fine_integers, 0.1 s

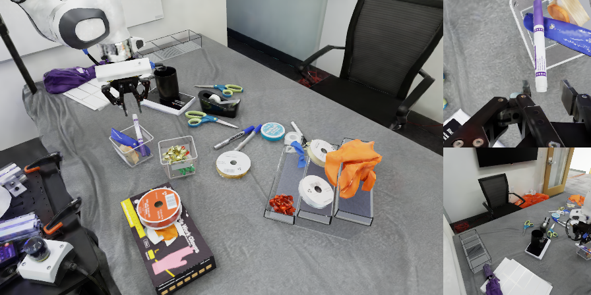R 444 62 125, -2 -5 -100, -95 32 1, 38. Camera 234 -709 631, 42 61 -67, 80 -60 -4
44402,6162,12514,18096,-25079,418,3791

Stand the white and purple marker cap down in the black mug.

44140,5620,10954,18082,-25077,423,3792
